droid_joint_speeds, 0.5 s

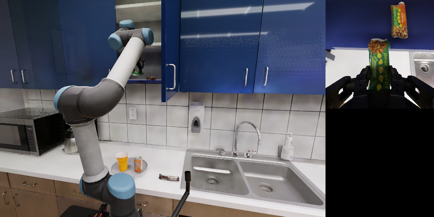R joints -191 -99 54 -77 -83 -11, 447 81 704, 54 3 -84, 4 -100 -1, 33. Camera -582 -308 681, 96 20 -20, 21 -98 0

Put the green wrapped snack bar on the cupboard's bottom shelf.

[0.14, 0.52, -0.40, -0.11, -0.07, 0.09, 1.00]
